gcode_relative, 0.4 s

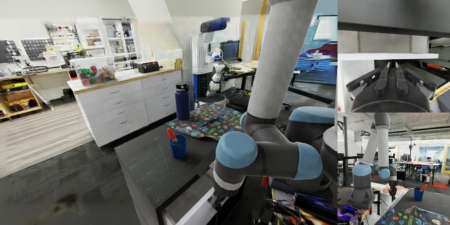R 212 158 -42, 8 -22 -97, -38 -91 17, 15. Camera 185 485 448, 47 -77 -44, -87 -48 -9

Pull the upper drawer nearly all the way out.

G91 G1 X-35.7 Y15.0 Z-0.8 A0.0 B0.0 C0.0 S12.2
